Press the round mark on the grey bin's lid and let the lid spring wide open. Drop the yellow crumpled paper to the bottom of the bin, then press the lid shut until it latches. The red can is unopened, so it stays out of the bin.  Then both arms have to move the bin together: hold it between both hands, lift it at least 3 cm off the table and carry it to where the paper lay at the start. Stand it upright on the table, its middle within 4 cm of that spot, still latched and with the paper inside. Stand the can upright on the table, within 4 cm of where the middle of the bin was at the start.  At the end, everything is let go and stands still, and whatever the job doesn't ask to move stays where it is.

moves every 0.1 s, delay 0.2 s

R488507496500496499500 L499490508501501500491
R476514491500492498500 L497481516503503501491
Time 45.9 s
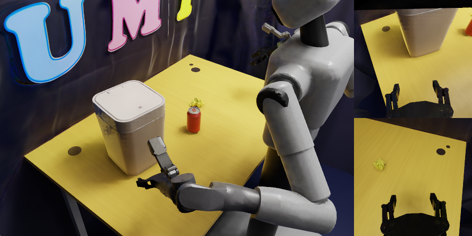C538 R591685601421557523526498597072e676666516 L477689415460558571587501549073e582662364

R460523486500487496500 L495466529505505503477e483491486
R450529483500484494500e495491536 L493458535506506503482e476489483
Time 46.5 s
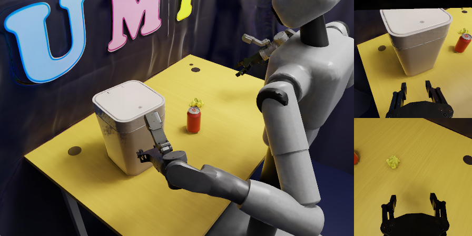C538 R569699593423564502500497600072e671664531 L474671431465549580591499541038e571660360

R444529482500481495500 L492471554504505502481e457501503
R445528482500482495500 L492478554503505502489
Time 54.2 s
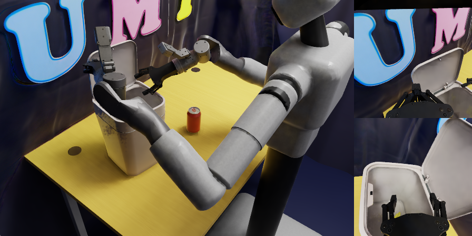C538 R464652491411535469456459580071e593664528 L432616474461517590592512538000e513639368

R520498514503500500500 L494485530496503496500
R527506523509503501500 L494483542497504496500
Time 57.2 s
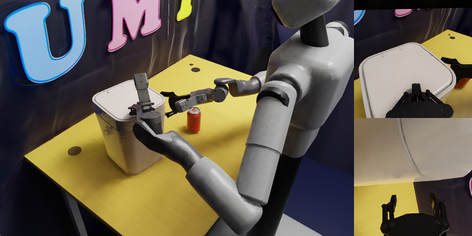C538 R478690509408535515473412538071e611671535 L464659475475532591596498527000e537654360

L481489473
L491495486
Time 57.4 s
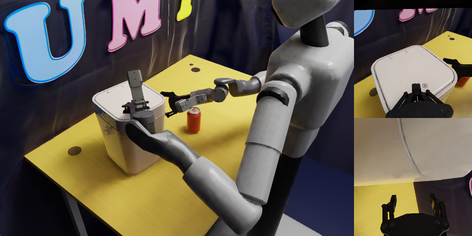C538 R478690509408535515473412538071e611671535 L459654468475532591596499526000e536652359

L496498495
hold
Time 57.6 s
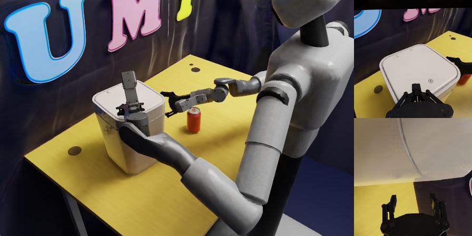C538 R478690509408535515473412538071e611671535 L456652464475532591596499527000e536650358

hold
L488500497499502504500
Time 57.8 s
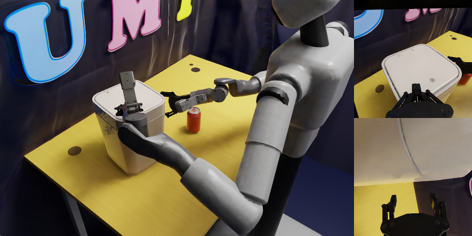C538 R478690509408535515473412538071e611671535 L456652463475532591596499527000e536650358

L476500494499504507500
L458504490497507513500
L448508488496510517500
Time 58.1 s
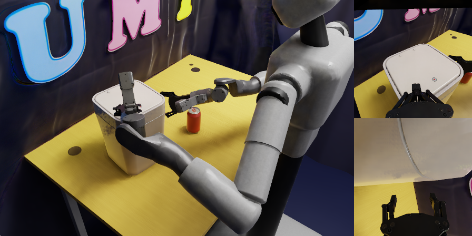C538 R478690509408535515473412538071e611671535 L453652462476532592597502525000e533648358

L449518490495511520500
L455526493495513523500
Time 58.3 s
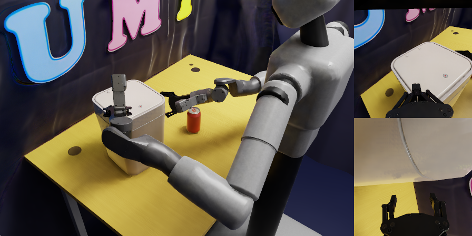C538 R478690509408535515473412538071e611671535 L445653461479531593597513518000e527644359

L469535499495514524500
L477535504496513524500
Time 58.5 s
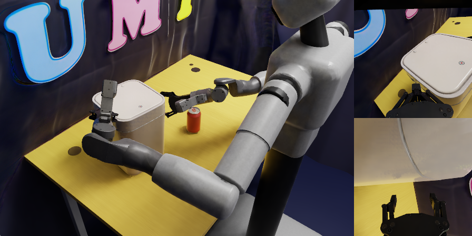C538 R478690509408535515473412538071e611671535 L435657459482531593595530508000e520639362

L486541511496514523500
L487543513496514522500
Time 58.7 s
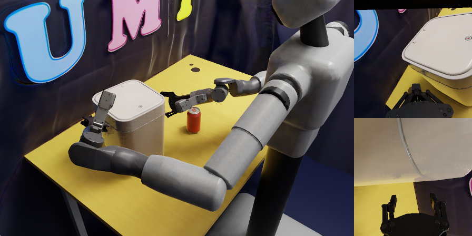C538 R478690509408535515473412538071e611671535 L429665458486532594588547497000e515641368

R496500497 L495544520498509515500
R492500495 L501542525500504507500
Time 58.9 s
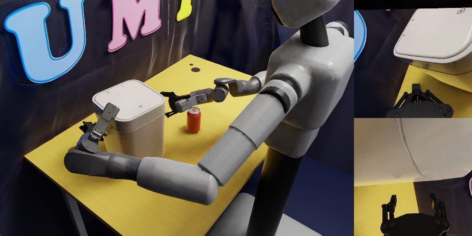C538 R478690509408535515473412538071e611671535 L427674460490534593578561486000e511646375

R490499493 L511529523500503503500
R489499494 L514514520
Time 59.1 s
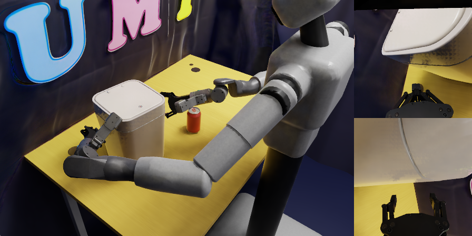C538 R477690508408536515472412538071e610671534 L426683464492535593571568481000e509649382

R490500494500499500500 L514504516
R490500493 L515503514
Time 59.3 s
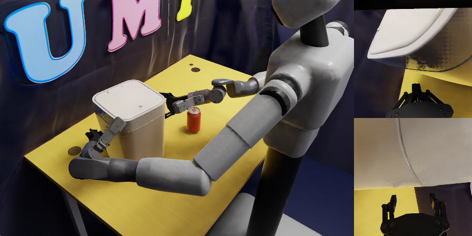C538 R475690507408535516473412538071e608671533 L428688468493535593570569480000e510652384

R494500496 L510501509
R498499497 L506501504
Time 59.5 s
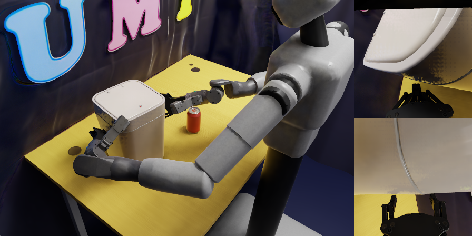C538 R473690506408535515472412538071e606670532 L430689471492535593570569480000e511653383

R499489496 L505492504
R499480496 L505484504
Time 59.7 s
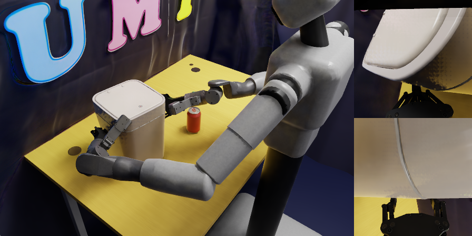C538 R473691506408536516472412538071e605670532 L430689471492535593570569481000e512653382

R498470495 L504474504
R498466495 L503469505
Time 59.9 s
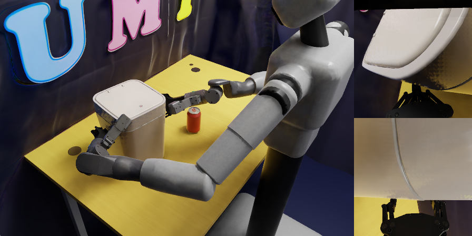C538 R473689507408537516472412539071e605670532 L431688471492535593570568480000e512653381

R498469495 L504471505
R498473494501498502500 L504475505
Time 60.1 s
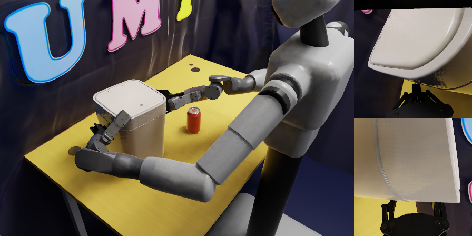C538 R473684507409537516471412539072e604668534 L431683471492536593570568480000e512651380

R499483494 L505485506
R499491494 L504493506
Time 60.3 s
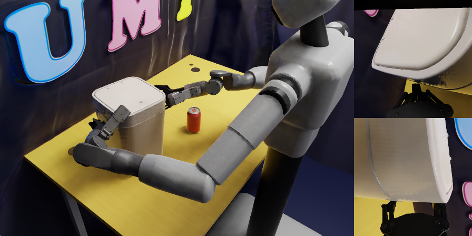C538 R473679507408537517472412539072e602667535 L431679471492536593570568480000e511650379

R499495494 L505497506
R499495494 L505497505
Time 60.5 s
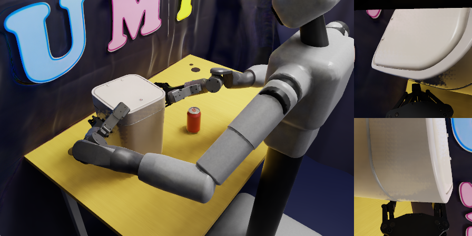C538 R473677507408536517472412538072e602666536 L431677471492536593570568480000e511649378

R499495494 L505497505
R499495494 L504497506
R499495494 L504496506
R499495494 L505497506
R500496494 L505497505
R500496494 L505497505
R499496494 L504497506
R499496494 L504496506
R499496494 L504497506
R499496494 L505497505
R499496494 L505497505
R498496492 L506497507
R497496491 L507496508
R497485491 L507486508
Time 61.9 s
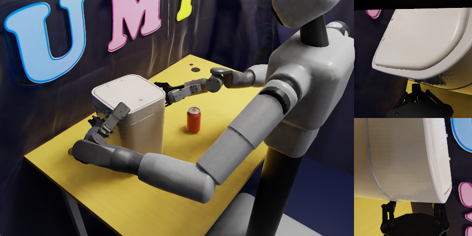C538 R473677507408536517472412538072e602666536 L431677471492536593570568480000e511649378

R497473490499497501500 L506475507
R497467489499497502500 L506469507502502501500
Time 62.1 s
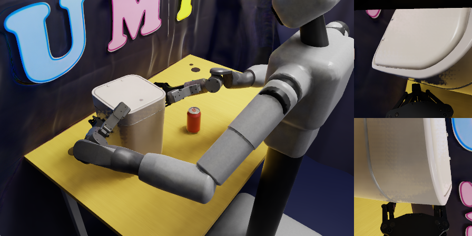C538 R472677508409537518472412538072e601666536 L431676471491536593570568480000e512649378

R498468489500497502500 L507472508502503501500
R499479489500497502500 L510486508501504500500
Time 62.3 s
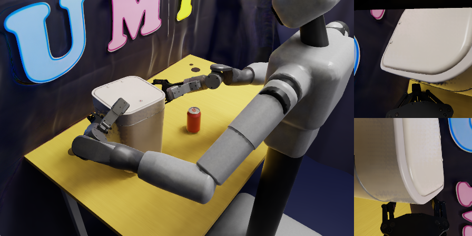C538 R472673508409537517472412538072e599664537 L430671470490535593570568481000e511647377

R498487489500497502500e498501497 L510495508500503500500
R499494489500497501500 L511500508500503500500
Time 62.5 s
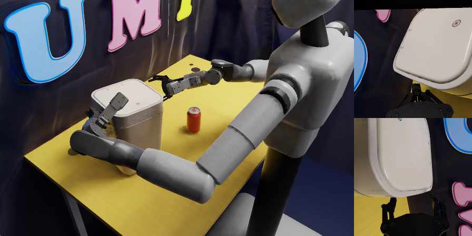C538 R472669508409537518472412539072e598662538 L429666470490535593570569482000e511646376

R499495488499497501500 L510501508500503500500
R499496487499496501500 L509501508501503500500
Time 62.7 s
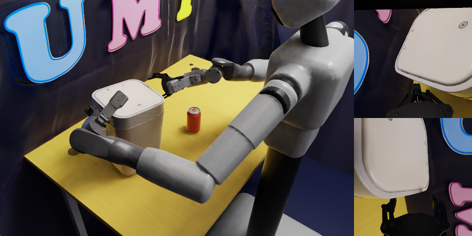C538 R472667508408536518473412538072e598662538 L430665471490535593570569482000e511646376

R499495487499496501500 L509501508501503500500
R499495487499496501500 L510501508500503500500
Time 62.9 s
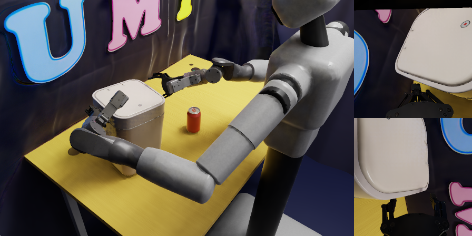C538 R472667508408536518473412538072e598663538 L430665471490535593570569482000e511646376

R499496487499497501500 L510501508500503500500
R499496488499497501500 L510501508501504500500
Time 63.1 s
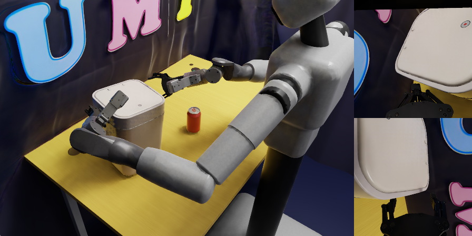C538 R472667508408536518473412538072e598663538 L430665471490535593570569482000e511646376

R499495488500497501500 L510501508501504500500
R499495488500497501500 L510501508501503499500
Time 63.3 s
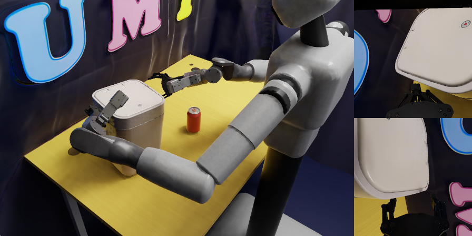C538 R472667508408536518473412538072e598663538 L430665471490535593570569482000e511646376

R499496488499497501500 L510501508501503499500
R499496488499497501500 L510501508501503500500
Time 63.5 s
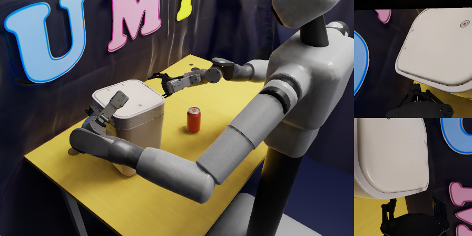C538 R472667508408536518473412538072e598663538 L430665471490535593570569482000e511646376

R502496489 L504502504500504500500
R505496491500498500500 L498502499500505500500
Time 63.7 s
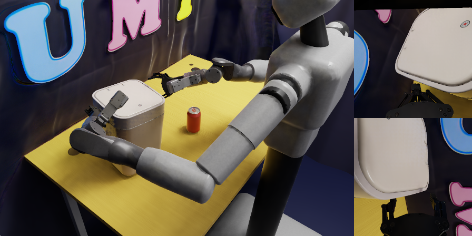C538 R472667508408536518473412538072e598663538 L430665471490535593570569482000e511646376

R506497493 L492502496501504499500
R506498499500500501500 L487500494
